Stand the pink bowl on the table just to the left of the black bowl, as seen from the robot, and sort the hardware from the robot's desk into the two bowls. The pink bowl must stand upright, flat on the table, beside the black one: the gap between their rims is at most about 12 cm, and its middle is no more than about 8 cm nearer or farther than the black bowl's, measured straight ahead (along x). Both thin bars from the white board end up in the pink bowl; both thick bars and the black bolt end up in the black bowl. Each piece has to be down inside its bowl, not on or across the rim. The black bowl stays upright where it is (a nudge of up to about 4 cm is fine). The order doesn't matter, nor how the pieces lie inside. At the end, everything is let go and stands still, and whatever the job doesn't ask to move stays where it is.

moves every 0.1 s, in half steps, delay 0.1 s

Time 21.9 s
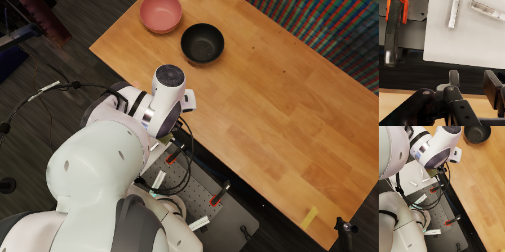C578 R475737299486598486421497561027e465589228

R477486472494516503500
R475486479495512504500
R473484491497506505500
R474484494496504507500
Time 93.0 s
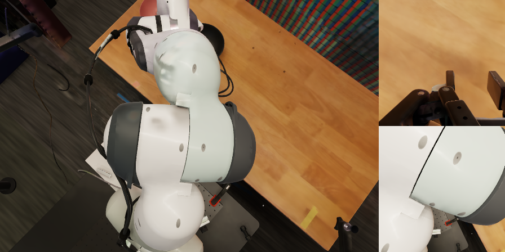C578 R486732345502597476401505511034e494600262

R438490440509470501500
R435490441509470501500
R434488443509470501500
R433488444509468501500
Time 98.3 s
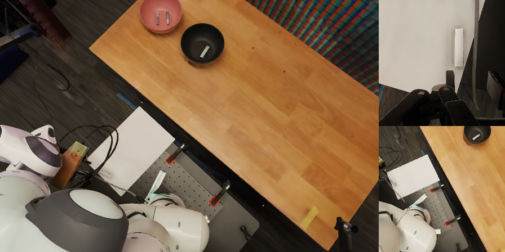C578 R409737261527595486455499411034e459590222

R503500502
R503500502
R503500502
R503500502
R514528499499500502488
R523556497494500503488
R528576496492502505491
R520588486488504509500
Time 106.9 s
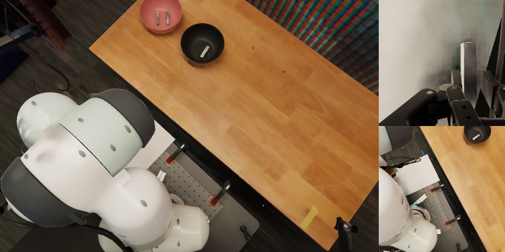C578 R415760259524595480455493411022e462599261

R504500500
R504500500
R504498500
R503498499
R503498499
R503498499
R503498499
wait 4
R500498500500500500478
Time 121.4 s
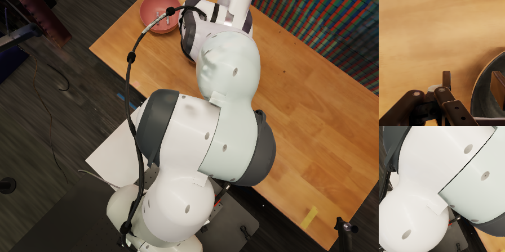C578 R519732356485598484436503577041e505605266

R516492382510534494500
R516492382510534494500
R517494385510534494500
R516494386510534494500
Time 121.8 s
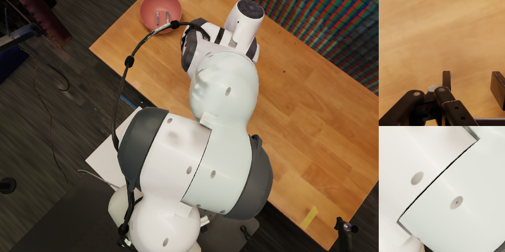C578 R522732341484598489449501586041e500598256

R518494387510536494500
R518494387510534494500
R519494388510534494500
R519494388510534494500
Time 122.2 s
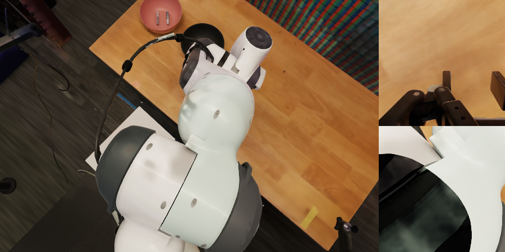C578 R526732326483598494464500593041e495593247

R521494389510532494500
R522494388510530494500
R524494389510530494500
R524496389510530494500
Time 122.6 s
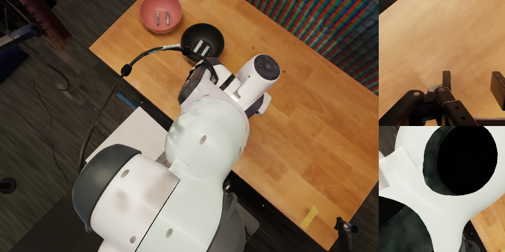C578 R529732312482598499481498598041e489590239

R524496389510530494500
R524498389510530494500
R526498390509530493500
R526498390508530495500
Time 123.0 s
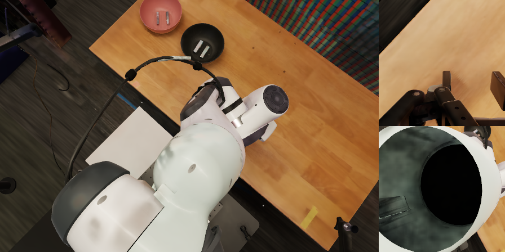C578 R533733295482598505498495600041e483588232

R526500390508530495500
R525500391508530495500
R525502391505530496500
R525502391505532496500
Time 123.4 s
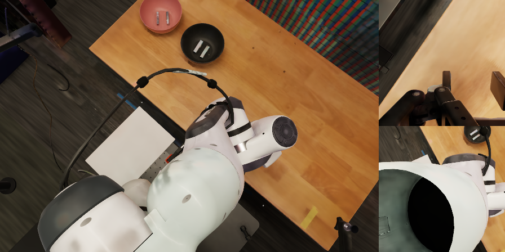C578 R536733282482598508512494599041e479588227

R524502393505530496500
R524502393505530496500
R524504393504530498500
R523504395504530498500
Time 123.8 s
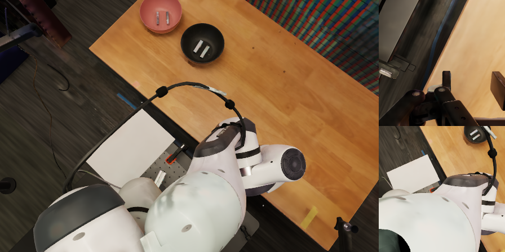C578 R540734268482598512528493596041e476588223

R522504392501530498500
R520504391501528498500
R518504390500528500500
R517506392500526500500
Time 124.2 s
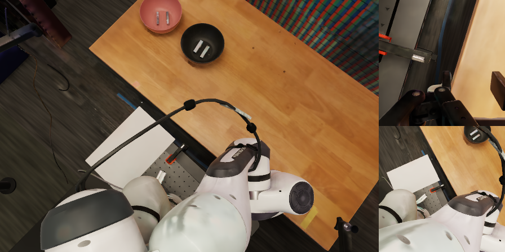C578 R545735254483597516543493590041e475588221

R516506391499526502500
R515506393501526503500
R514508394500528504500
R515508395500528504500
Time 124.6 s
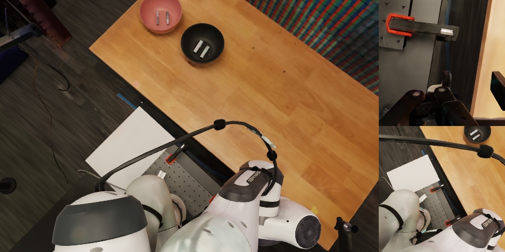C578 R548735239485597519557493582041e475588220

R517510396500526507500
R522510397500526507500
R525510394499526509500
R525510394499526509500
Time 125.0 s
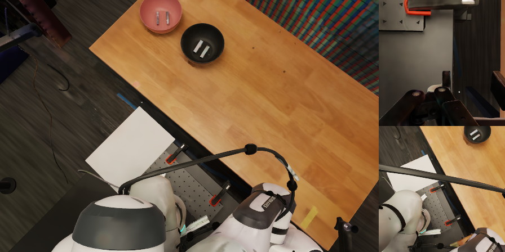C578 R551736223486597522570494571041e479588219

R525512394499526509500
R523512398499524509500
R520512407499522509500
R516510421499516509500
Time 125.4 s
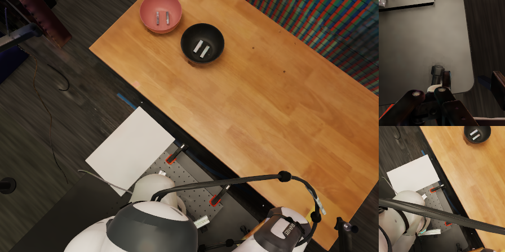C578 R555737211486596524579496561041e485588217

R513510435500512507500
R509508445500510507500
R507506453501508505500
R505506461500506504500
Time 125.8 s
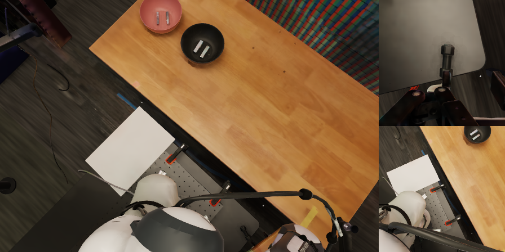C578 R557738202485596525584498554041e490589216

R503504467501506503500
R503504472
R502504473501504503500
R502502473502506504500
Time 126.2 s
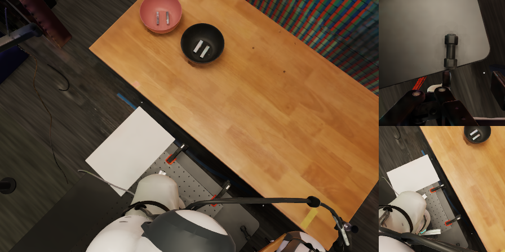C578 R558738198485596525586500551041e493589215

R501502475502506504500
R501502479
R499502486
R499502490
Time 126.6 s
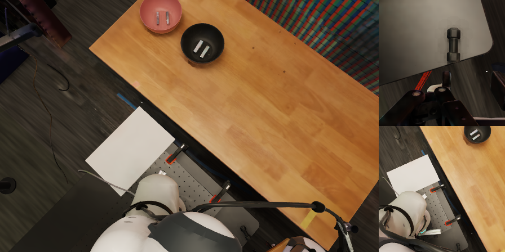C578 R558738196485595526587501550041e494590215

R500502493
R499502495
R499500495
hold
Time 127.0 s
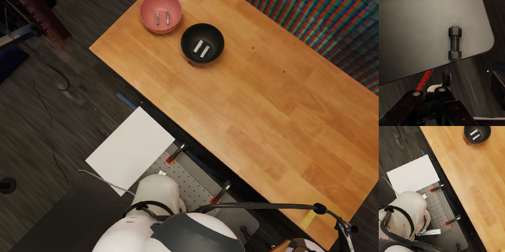C578 R558739195484595526587501549041e495590214

hold
R502500504
R502500504
R502502504
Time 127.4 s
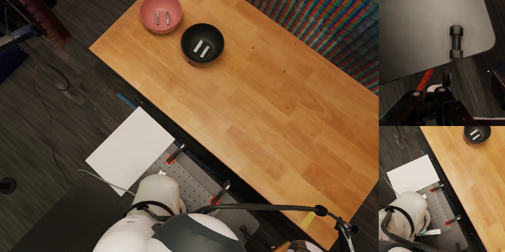C578 R558739194484595527587501549041e495590214

hold
hold
hold
hold
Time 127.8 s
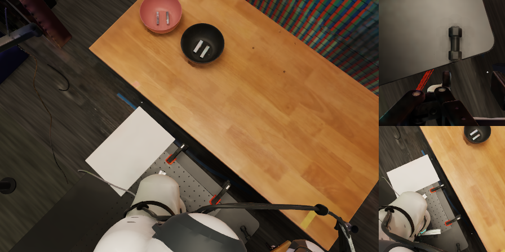C578 R558739195484595527587501549041e496590214

hold
R490526508498500499500
R479554516
R472576520495500497500
R469586521494500499500
R472582520494500499500
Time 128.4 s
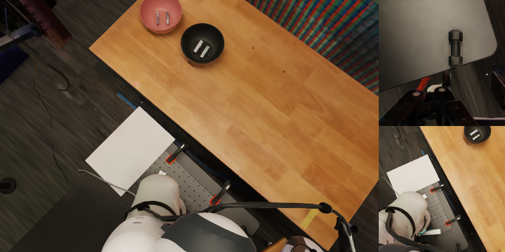C578 R557744197485595528587500549041e500591214

R478570517494498499500
R487552511494498499500
R489540507494498499500
R492534505493498496500
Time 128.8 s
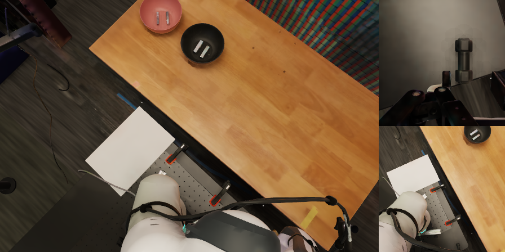C578 R554754200484595528587501549041e509594214

R495528504493500496500
R495524504495500497500
R494522503495498497500
R493522500495498497500
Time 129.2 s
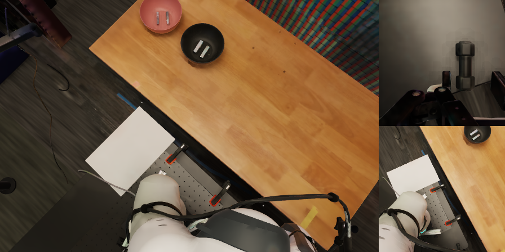C578 R553758201485595528587500549041e513596215

R494520499494498499500
R494518499494500499500
R497516498494500499500
R498512496495500497500
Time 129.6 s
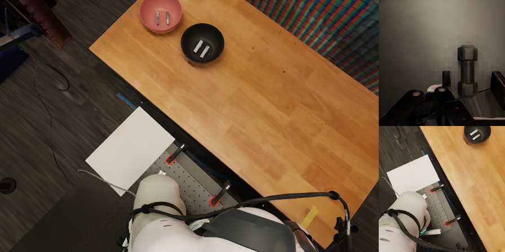C578 R552760202484595528587500549041e515597215

R500508493495500497500
R500504493495498497500
R501502491495498497500
R502502492495500497500
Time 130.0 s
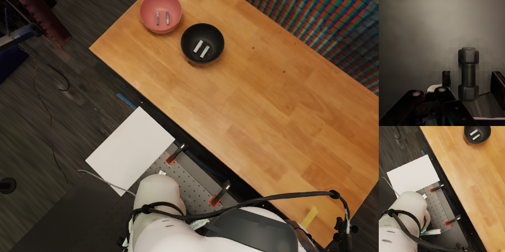C578 R552761202484595528587500549041e516597215

R502502492495500497500
R499502495
R497502498
R496500500
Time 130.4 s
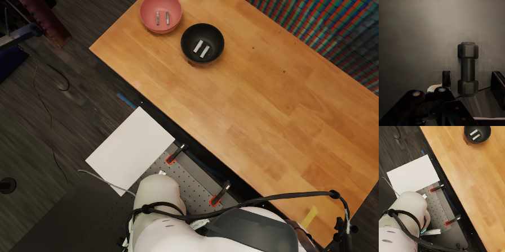C578 R553761201485595526587500549041e516597215

R495500501
R494500503
R496498502
R498498503
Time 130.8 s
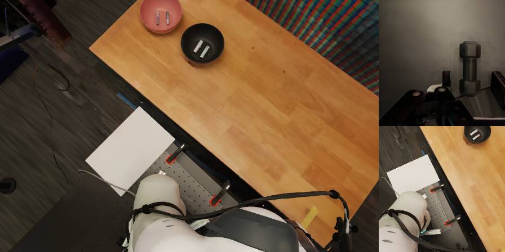C578 R552762201485596526587500549041e516597215

hold
hold
hold
hold
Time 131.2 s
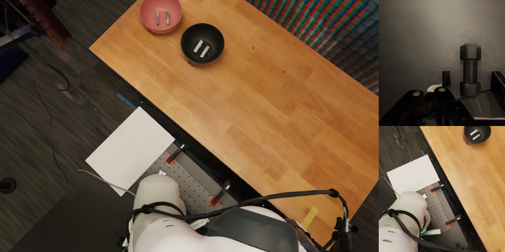C578 R552762201485596526587500549041e516597215

hold
R500496500498500499488
R500494500498500499488
R500494500500500500463
R500496500499500502472
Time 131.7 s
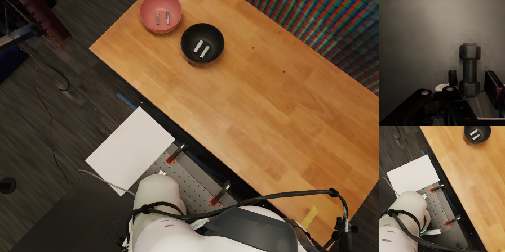C578 R552761201486596525587500549027e516597215

R498498499499502502473
R498498499499502502480
R498498499499500502480
R498498499500500500480
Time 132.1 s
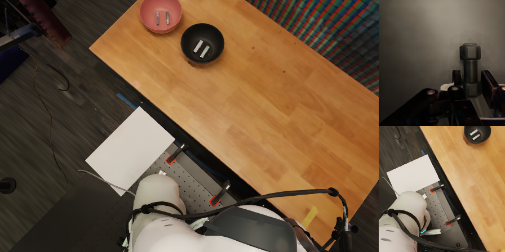C578 R552761201486596525587500549020e516597215

hold
hold
hold
hold
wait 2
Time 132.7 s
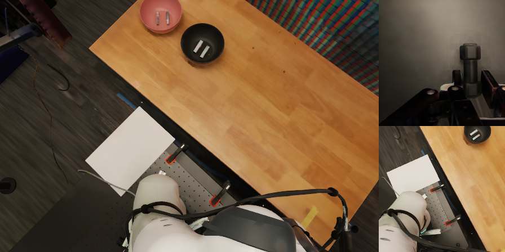C578 R552761201486596525587500549020e515597215

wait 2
R501492498
R501484498
R501468498
R502456501
R501442505
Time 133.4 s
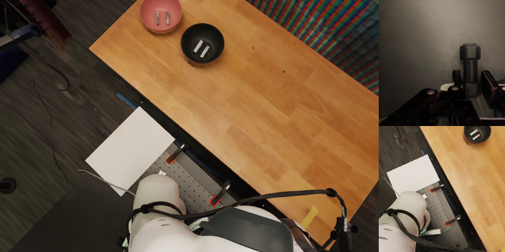C578 R552759200486596524587501549020e513596215

R504432509
R506418513
R509406517
R506426517
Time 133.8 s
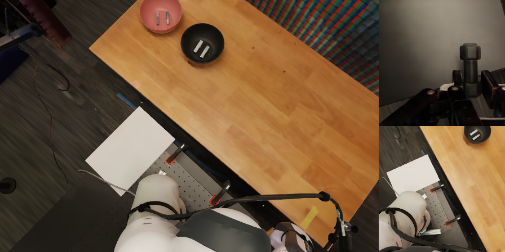C578 R553751199485596523587501549020e503592215

R502452517
R498478515
R496494511
R495500509
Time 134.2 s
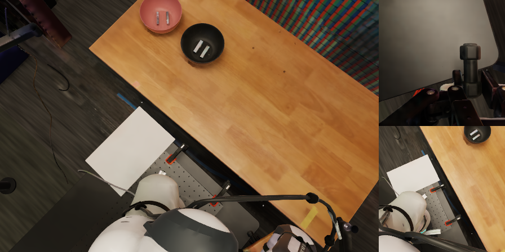C578 R554743200487596524587499549020e494589215

R499500506
R501500505
hold
R504498500
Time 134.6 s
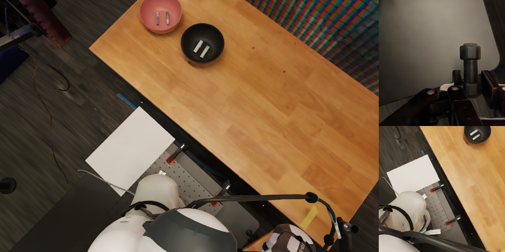C578 R553743201486596525587500549020e494589216

R505498499
R506498497
R506500497
R504500498
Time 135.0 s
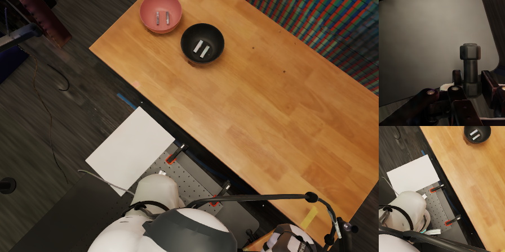C578 R554743201486596525587500549020e494589216

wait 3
R495500520500494500490
R490496541499486497490
R484492567499478495490
R476488588500472493490
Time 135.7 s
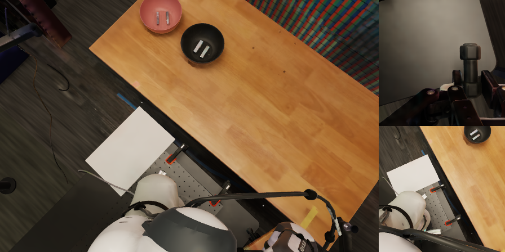C578 R554743204485596525586500552020e493589216

R472484599499470490490
R469480600498470487490
R469478600497470485490
R469480596497470485490
